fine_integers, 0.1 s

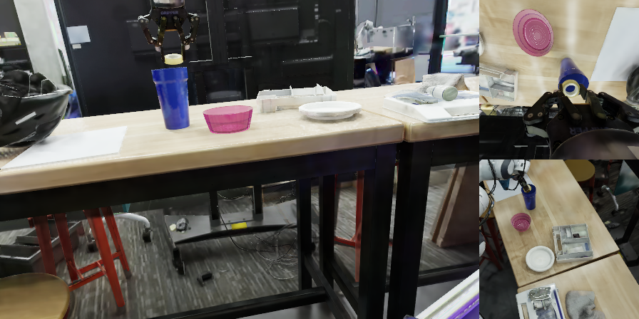R 701 284 178, 28 -7 -96, 28 96 1, 45. Camera -78 578 173, 82 -48 -32, -53 -85 -8
70051,28438,17803,4086,28165,-438,4508

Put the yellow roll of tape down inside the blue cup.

70289,29377,18510,4320,28207,-647,502
